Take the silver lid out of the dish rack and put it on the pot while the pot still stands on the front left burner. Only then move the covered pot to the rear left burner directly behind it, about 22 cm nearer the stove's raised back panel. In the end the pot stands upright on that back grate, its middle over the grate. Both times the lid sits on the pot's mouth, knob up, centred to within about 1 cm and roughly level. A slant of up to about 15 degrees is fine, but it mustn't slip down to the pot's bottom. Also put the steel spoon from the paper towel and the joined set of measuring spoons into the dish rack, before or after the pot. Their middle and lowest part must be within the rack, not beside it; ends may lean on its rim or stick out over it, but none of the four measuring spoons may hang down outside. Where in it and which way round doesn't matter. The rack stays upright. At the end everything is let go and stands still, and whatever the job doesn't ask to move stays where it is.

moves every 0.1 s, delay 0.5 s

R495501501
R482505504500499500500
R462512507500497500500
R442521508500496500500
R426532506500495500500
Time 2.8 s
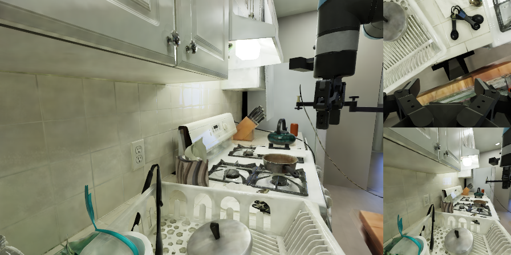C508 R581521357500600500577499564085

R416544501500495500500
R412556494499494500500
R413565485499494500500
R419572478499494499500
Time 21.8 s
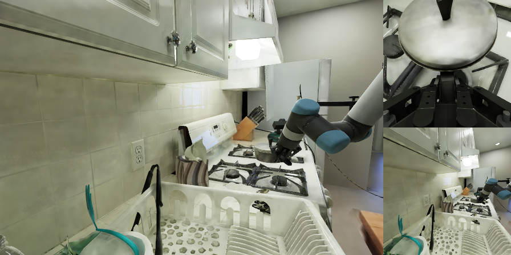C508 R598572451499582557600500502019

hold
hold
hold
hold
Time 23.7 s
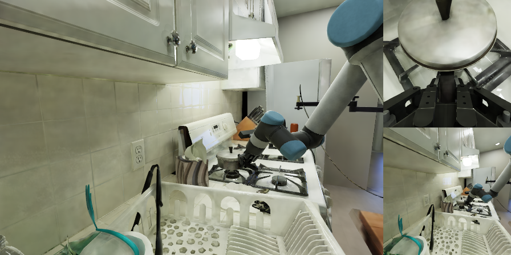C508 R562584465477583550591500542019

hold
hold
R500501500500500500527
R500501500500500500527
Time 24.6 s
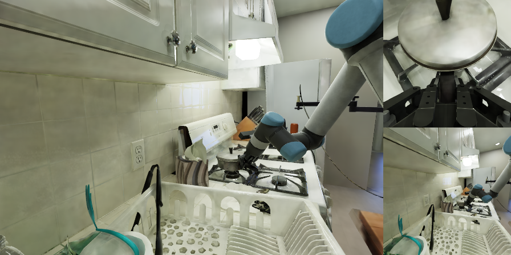C508 R562585465477583551591500542024

hold
hold
hold
hold
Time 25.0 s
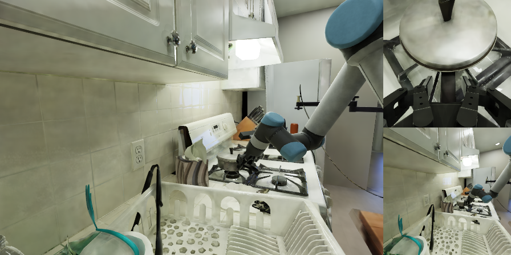C508 R562585465477583551591500542046

hold
R503492495
R505483490
R507469482498498499484
R507460478497497499484
R505455477495494497486
R502456479493491496500
R500465485493491496500
R499472490495493498500
R500486497498497499500
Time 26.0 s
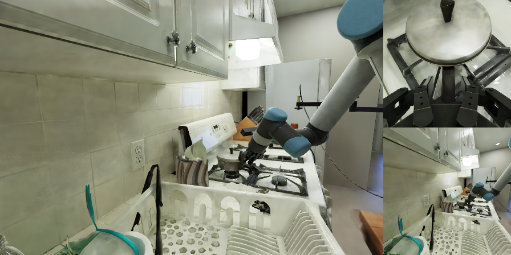C508 R564579460477584549590500543037

R500492500
R500497502
R500496502
R500496502
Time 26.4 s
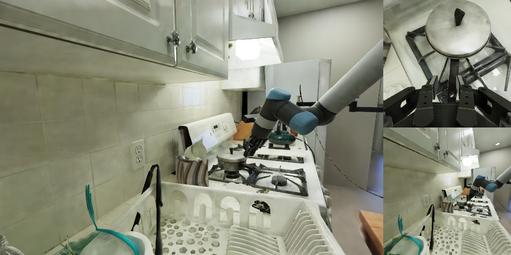C508 R565565453476589539586500551030

R500498501
hold
hold
R499501498500499499500
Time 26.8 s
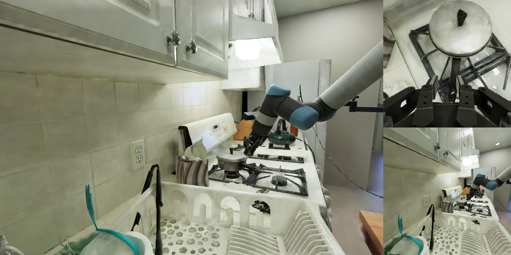C508 R565563452476590538585500553030

R495507492499493496500
R490515482496485491500
R486523472494477487500
R484528463492471485500
R483531457491467484500
R484530453490465483500
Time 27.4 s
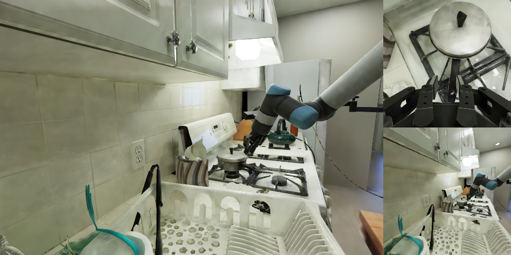C508 R564563452477590537584499554030

R487528452490464484500
R491525454490466486500
R494521460490470488500
R496516468492477491500
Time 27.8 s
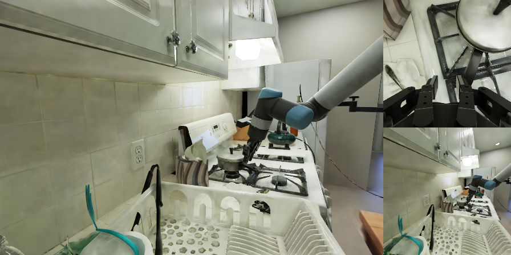C508 R560571442482595524564493576030

R497510480495485494500
R499506490498493498500
R499503497
R500502498
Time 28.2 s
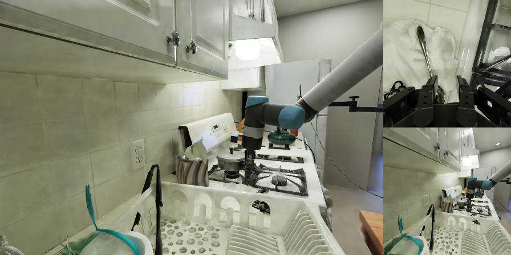C508 R555580425494600506524495597030

hold
hold
hold
hold
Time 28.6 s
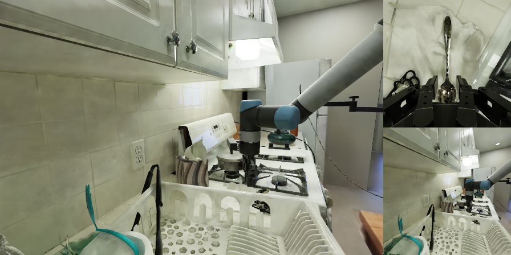C508 R554583419500600500507500600030

R500505499
R501509500
R501511500
R501510500500501500500
R500509500
R500508500
R500507500
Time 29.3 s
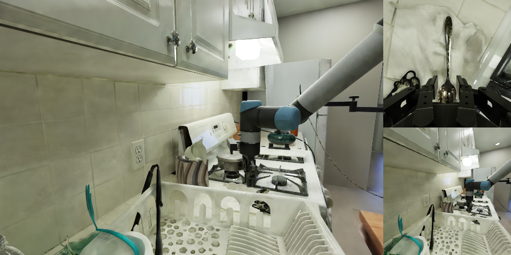C508 R554584419500600500507500600030

R501507500
R501505500
R501505500
R501505500
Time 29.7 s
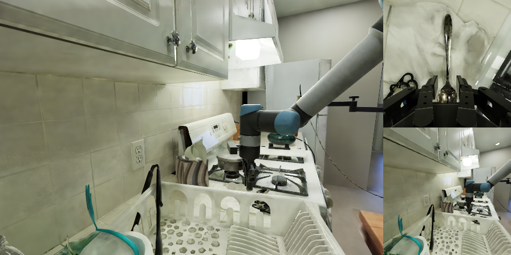C508 R554587419500600500507500600030

R501506500
R501505500
R500504500
R500504500
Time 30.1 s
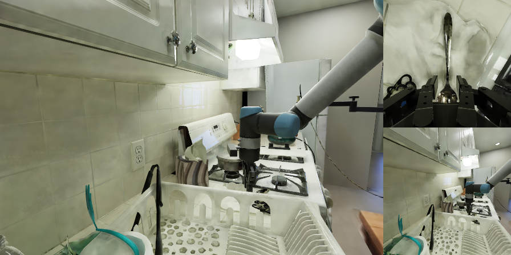C508 R554589419500600500507500600030

R501504500
R501504500
R501504500
R500503501
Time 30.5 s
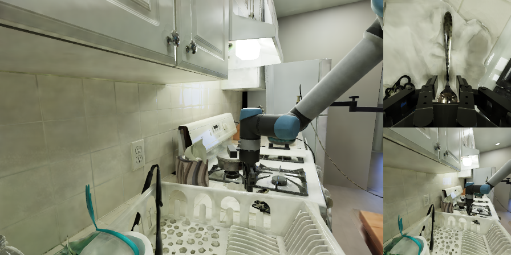C508 R554591419500600500507500600030

R500503501
R500503501
R501503500
R501503500
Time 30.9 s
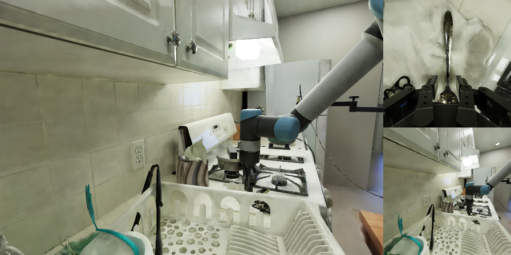C508 R554592419500600500507500600030

R501504500
R500503501
R500502501
hold
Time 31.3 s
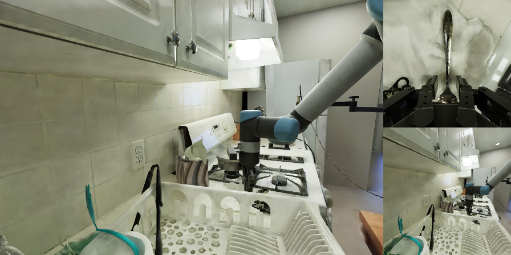C508 R554593419500600500507500600030

hold
hold
R500501501500501500470
R500500501500501500470
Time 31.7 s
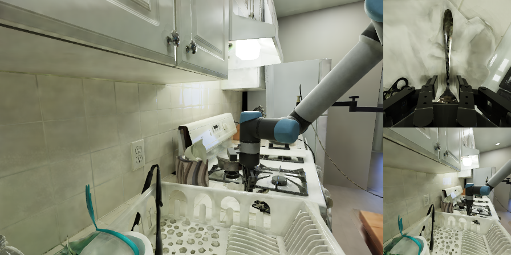C508 R554593419500600500507500600030

R500500500500501500472
R500499500500500500487
R500499500500500500491
R500500500500500500491
R500500500500500500491
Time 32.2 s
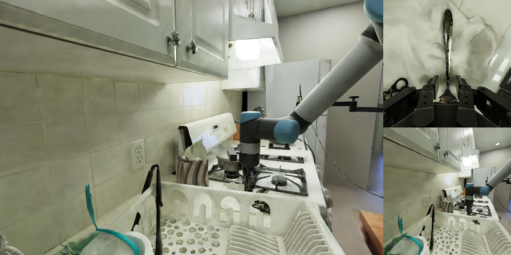C508 R554594419500600500508500600020

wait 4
R500487500
R500475500
R499458495500501500491
R497451489500502500491
R493450476500504500491
R490455466500506500491
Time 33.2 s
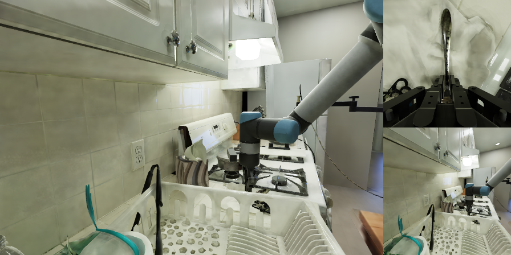C508 R554593419500600500508500600009

R489459458500507500491
R489459458501507500491
R489460458501507500491
R488460458500507500491
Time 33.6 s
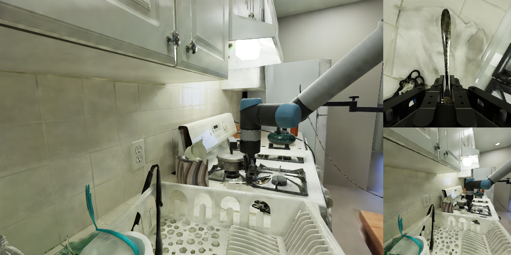C508 R554579416500600499510501600009

R488461458500507500491
R489462459500506501491
R491470468500505501491
R494478476500503500491
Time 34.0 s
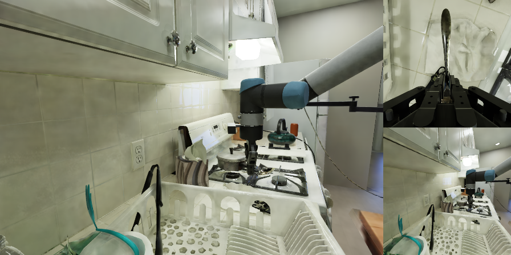C508 R550564402501600500518500598009

R496489488
R498495494
hold
hold
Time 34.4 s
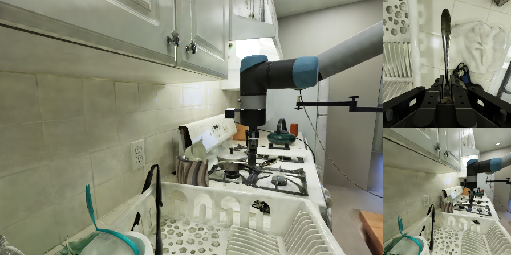C508 R546551387500600500527500596009

hold
hold
hold
hold
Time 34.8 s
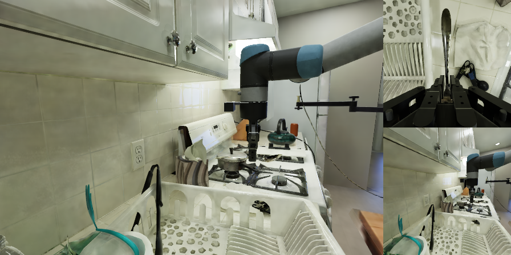C508 R545547383501600500529500596009

R492508491
R472529466
R452556433
R446575406
R458575402
R476556425
R492529463
R500510491
R502503500
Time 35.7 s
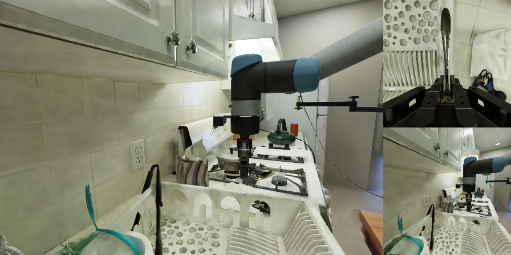C508 R533559368500600500529500596010

R502503500
R501502500
hold
hold
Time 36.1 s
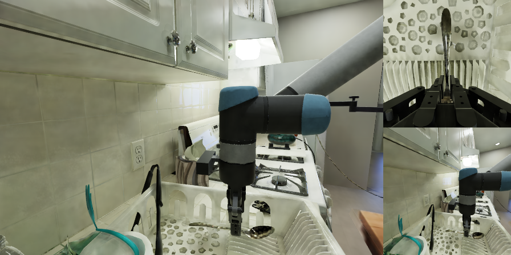C508 R524576345500600500529500596010

hold
R500503500
R500506500
R500507500
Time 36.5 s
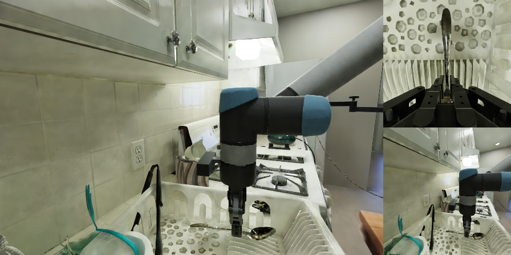C508 R525576345501600500529500596010

R500507500
R500506500
R501506500
R501505500
R500505500
R500503501
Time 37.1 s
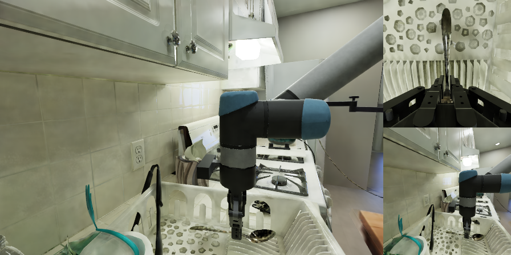C508 R525578345501600500529500596010

R500503501
R500503500
R500503500
R500503500
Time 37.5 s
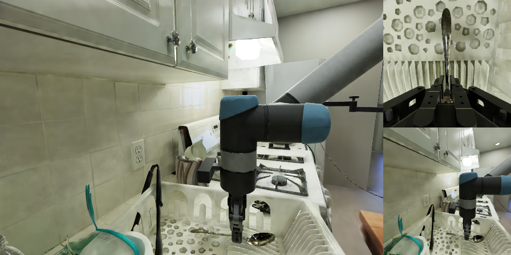C508 R525580345501600500529500596010

R500503500
R500503500
R500503499
R500503499
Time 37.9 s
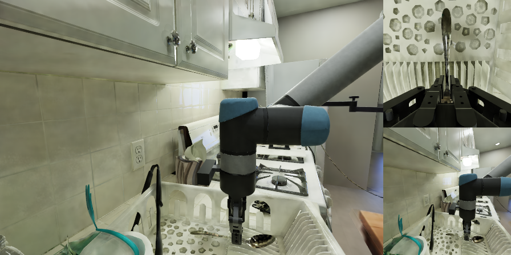C508 R525581345501600500529500596010

R500503500
R500503500
R500503500
R500503499
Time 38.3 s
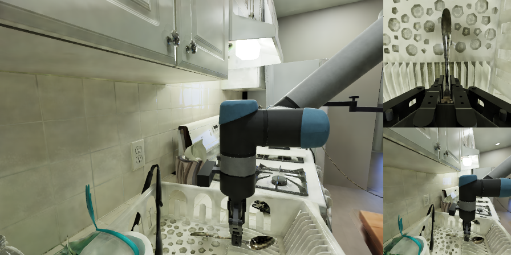C508 R525582345501600500529500596010

hold
hold
hold
hold
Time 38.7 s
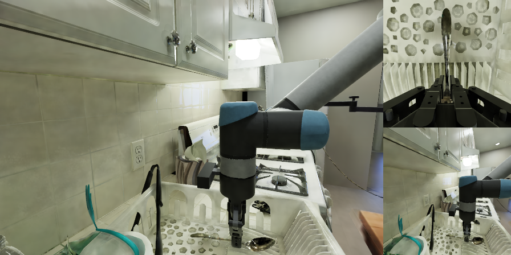C508 R525583345501600500529500596010

hold
R500500500500500501519
R500500500500500501519
R500500500500500501519
R500499500500500500508
hold
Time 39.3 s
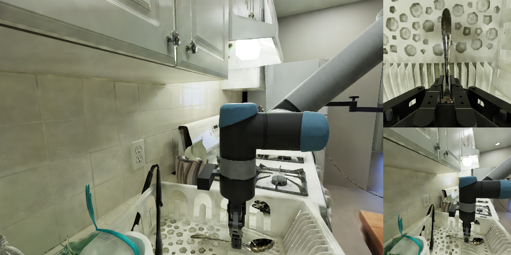C508 R525584345501600500529500596010

hold
hold
hold
hold
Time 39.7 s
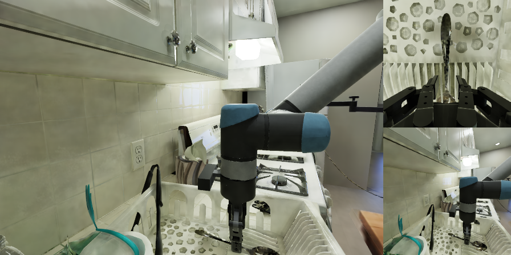C508 R525584345500600500529500596028

hold
hold
R500486500
R500472500
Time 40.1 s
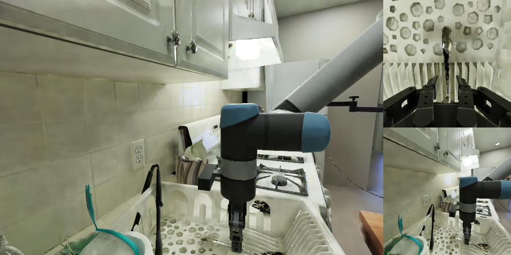C508 R525584345500600500529500596028

R507456509500500500517
R515450519500500500517
R525452531500500500515
R529457536
R532462539
R532462538
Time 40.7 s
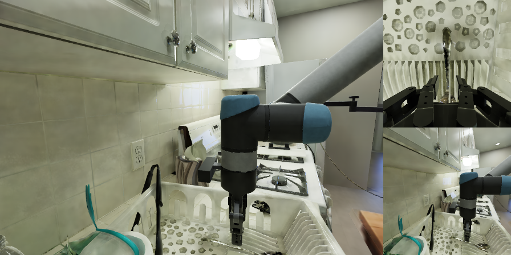C508 R525578345500600500529500596029

R526471530
R520479523
R510491511
R505497505
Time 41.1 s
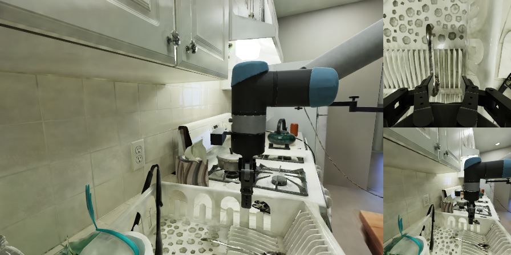C508 R534561355500600500529500596045

hold
hold
R502505505500499500500
R506515517500496500500
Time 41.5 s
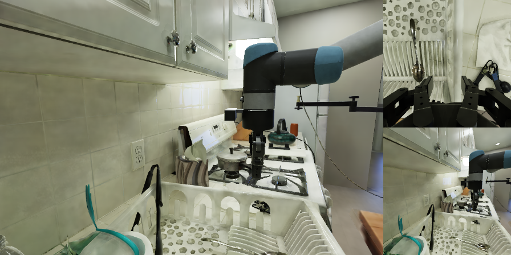C508 R542550366500600500529500596045

R513529534500493500500
R521542548500489500500
R529549555500487499500
R536552556500486499500
R540550551500486499500
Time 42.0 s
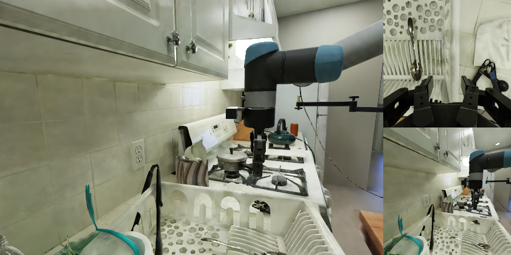C508 R543551367500600500528500596045

R540544543500487500500
R534535531500489500500
R524523519499494500500
R511511508
